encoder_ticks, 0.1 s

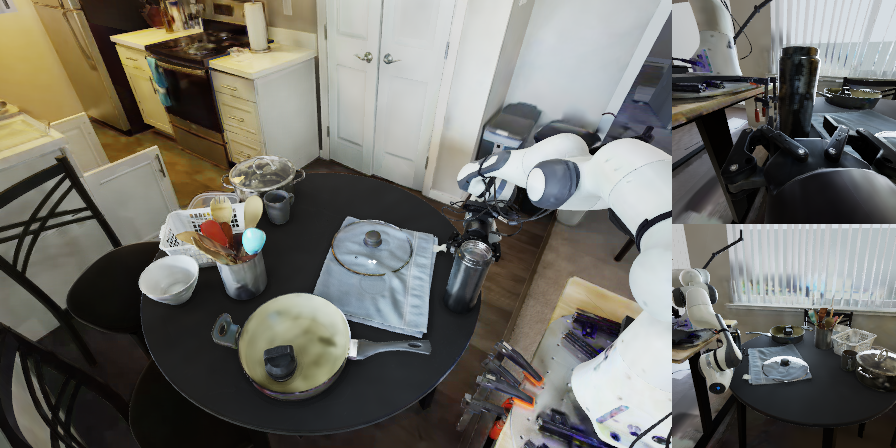R joints -49 87 0 -52 29 54 19, 366 -217 95, -29 96 -2, 96 30 1, 89. Camera 204 552 830, 50 -58 -65, -76 -65 -1
1488,3039,2052,1457,2384,2667,2264,89

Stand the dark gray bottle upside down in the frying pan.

1492,3049,2050,1472,2388,2664,2272,88
